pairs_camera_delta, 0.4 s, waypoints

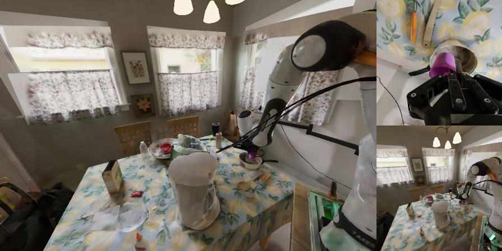R 436 191 837, 38 74 55, -75 -9 65, 8. Camera 663, -7 -93 -36

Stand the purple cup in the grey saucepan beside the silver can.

position x=+15 y=+1 z=+23 rotation rx=+0.9 ry=-0.7 rz=-1.9 grip=-8
